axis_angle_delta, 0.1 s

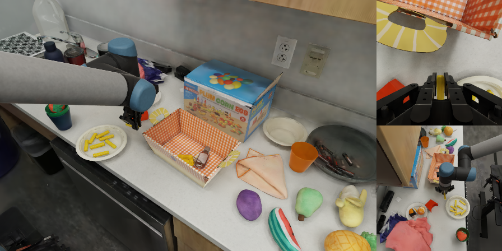R 539 130 71, 0 0 -100, -98 -19 0, 12. Camera 105 -404 672, 60 43 -68, 58 -82 0

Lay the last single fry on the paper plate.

position: 0.1 0.0 0.2; rotation: -0.01 -0.98 0.22 0.2; gripper: 0.0
